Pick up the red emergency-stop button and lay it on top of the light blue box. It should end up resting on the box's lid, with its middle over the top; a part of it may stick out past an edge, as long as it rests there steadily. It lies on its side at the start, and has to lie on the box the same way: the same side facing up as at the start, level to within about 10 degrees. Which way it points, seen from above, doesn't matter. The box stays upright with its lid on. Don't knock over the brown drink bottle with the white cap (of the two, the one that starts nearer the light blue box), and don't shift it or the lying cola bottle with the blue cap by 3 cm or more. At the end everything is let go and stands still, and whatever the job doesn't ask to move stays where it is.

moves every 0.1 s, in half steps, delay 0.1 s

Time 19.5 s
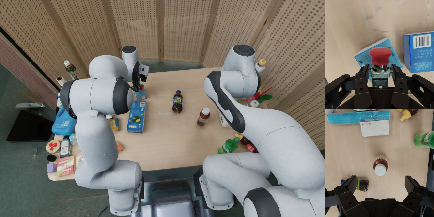C562 R565700372500600503504503400085e570617252 L456753428500600500482499402040e446624332

L497518506
L498516504
L498516504
L498516504
L498518504
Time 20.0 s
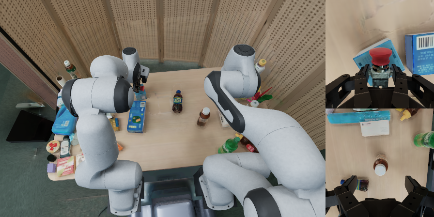C562 R565700372500600503504503400085e570617252 L456757429500600499482499402040e446625334

L498518504
L500500500
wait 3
L500500500500500500540
L500500500500500500540
L498498500500500500540
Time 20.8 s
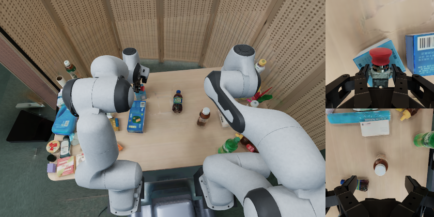C562 R565700372500600503504503400085e570617252 L456757429500600500482500402044e447626334

L498498500500500500537
L498486498500500500528
L498474498500500500519
L498438498500500500510
L499404494
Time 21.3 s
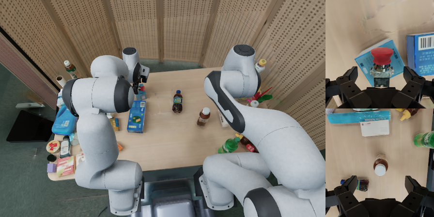C562 R565700372500600503504503400085e570617252 L456756430500600500482500402084e447625334

L497384488
L498374484
L498408480
L500446478494500499500
L500478476492500499500
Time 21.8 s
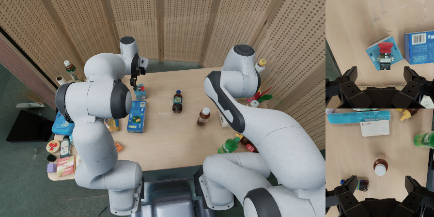C562 R565700372500600503504503400085e570617252 L456740432500600502482502402085e446620327

L500496478492500499500
L500500480492500499500
L502498482494500499500
L501498484
L501496490
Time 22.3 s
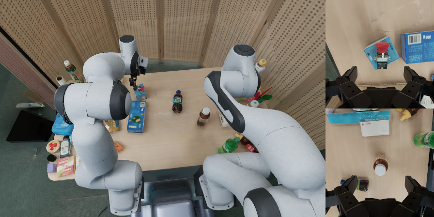C562 R565700372500600503504503400085e570617252 L456738430500600500482500402085e446619325

L501494492
L501494494
L500494496
L500496496
hold
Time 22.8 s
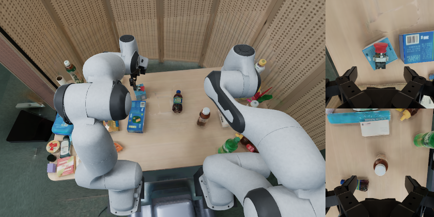C562 R565700372500600503504503400085e570617252 L456738429500600499482499402085e446619325

hold
hold
hold
hold
hold
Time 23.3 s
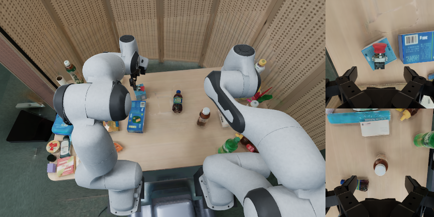C562 R565700372500600503504503400085e570617252 L456738428500600499482499402085e446619324

hold
hold
hold
hold
hold
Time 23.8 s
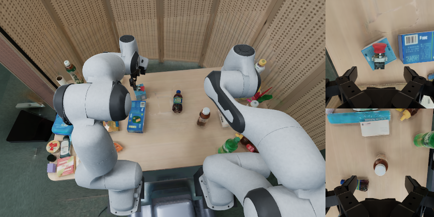C562 R565700372500600503504503400085e570617252 L456738428500600499482499402085e446619324

hold
hold
hold
hold
hold
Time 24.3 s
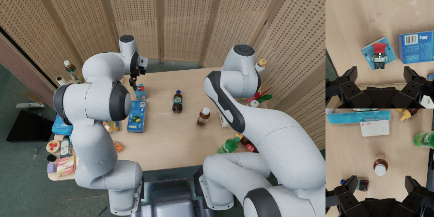C562 R565700372500600503504503400085e570617252 L456738428500600499482499402085e446619324

done
